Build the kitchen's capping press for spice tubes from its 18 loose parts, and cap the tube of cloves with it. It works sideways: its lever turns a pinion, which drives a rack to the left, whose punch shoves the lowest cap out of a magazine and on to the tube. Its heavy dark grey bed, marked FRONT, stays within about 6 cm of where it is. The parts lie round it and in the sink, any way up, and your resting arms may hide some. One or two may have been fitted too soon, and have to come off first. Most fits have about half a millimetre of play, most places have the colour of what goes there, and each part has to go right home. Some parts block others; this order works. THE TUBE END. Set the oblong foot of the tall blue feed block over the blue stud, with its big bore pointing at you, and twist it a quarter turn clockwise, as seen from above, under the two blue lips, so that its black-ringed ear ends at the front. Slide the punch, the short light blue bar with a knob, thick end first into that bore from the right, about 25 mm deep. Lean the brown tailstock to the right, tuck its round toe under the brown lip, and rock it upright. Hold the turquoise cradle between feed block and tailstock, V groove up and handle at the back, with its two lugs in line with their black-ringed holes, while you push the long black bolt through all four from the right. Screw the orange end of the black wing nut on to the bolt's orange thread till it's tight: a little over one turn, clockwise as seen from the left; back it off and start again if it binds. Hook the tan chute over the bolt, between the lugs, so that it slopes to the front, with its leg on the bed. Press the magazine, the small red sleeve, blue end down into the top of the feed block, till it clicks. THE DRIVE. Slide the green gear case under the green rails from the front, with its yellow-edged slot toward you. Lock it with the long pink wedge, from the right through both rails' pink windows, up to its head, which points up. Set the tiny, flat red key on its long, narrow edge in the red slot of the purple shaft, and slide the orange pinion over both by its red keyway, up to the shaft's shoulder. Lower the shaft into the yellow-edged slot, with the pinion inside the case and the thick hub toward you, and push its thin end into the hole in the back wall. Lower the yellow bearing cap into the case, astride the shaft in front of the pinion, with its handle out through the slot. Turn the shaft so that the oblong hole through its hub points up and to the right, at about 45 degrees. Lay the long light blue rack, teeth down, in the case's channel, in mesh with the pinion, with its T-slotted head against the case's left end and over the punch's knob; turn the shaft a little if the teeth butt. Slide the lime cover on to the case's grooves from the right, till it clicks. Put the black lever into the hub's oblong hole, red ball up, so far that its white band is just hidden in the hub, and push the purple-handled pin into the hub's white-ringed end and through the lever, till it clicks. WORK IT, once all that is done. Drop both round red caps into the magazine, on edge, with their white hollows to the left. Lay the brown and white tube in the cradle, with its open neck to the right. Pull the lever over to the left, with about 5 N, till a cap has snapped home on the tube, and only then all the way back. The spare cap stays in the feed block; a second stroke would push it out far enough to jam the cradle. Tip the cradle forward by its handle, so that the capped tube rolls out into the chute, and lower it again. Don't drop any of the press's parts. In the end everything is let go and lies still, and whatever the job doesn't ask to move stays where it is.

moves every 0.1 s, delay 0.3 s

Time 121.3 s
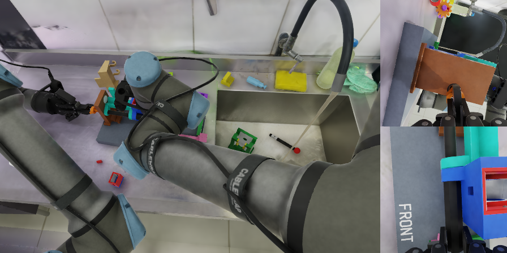C561 R463669351490598519521483596021 L404667363598499480505405529008

L502499499
L503499499
L503499500
L503499500
L503499500
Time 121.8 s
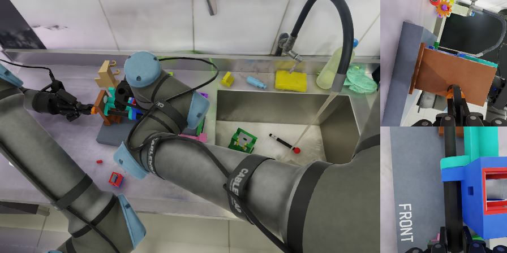C561 R463669351490598519521483596021 L405668362598499480505405529008

L503499499
L503498499
L503499499
L503499499
L503499499
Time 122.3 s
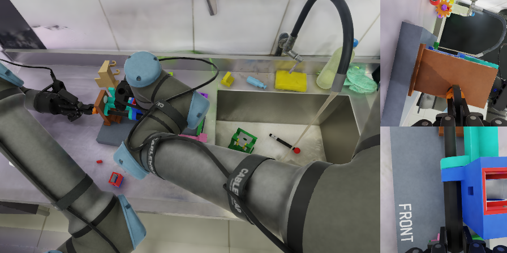C561 R463669351490598519521483596021 L406668362598499480505405529008

L503499499
L503499499
L503499500
L502499500
R498499500 L502499500
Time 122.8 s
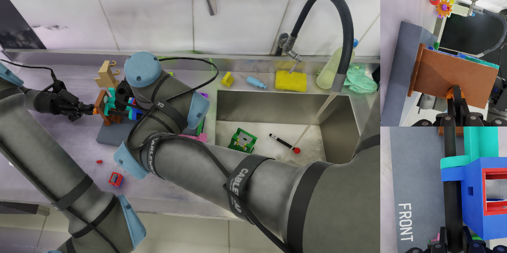C561 R463669351491598519521483596021 L407668362598499480505404529008

R498499500 L502499500
R498499500 L502499499
L502499499
R498499500 L502499500
R498499500 L502499500
R498499500 L502499500
R498499500 L502499499
R498499500 L502499499
R498499500 L502499500
R498499500 L502499500511500498492
R498499500 L502499500522500496492
R498499500 L503499499541500492492
R498499500 L503499499552500490492
R498499500 L503499499560500488492
R498499500 L503498500560500488492
R498499500 L503498499560500487492
R497499500 L503499499560500487492
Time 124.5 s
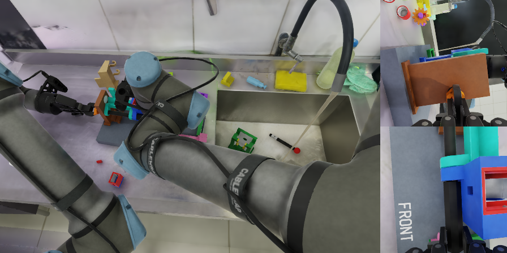C561 R463669351491598519521483596021 L407668362598500480495403477008

R497499500 L503499499560500488492
R497498500 L503499499560499488492
R497498500 L503499499560499488492
R497498500 L503499499560500488492
R497499500 L503498499560500488492
